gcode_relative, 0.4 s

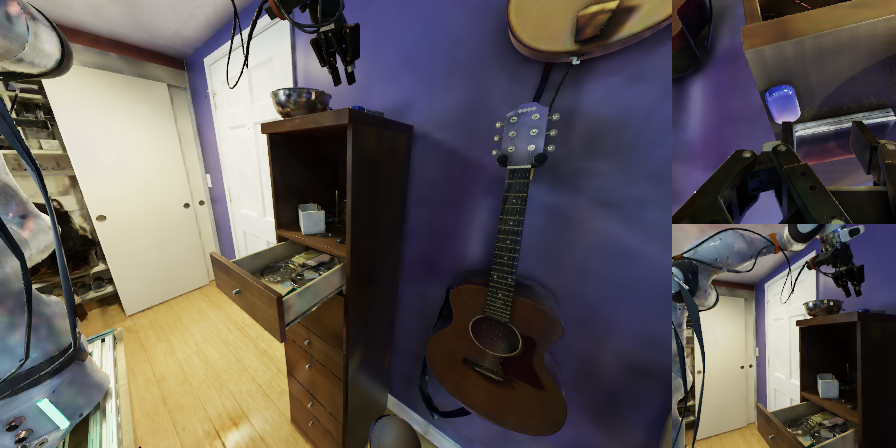R 607 -207 670, 54 10 -83, 8 98 17, 45. Camera 163 -601 489, 69 66 -30, 69 -73 0

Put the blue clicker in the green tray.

G91 G1 X-1.8 Y-5.8 Z-2.7 A-5.1 B2.7 C5.4 S45.1
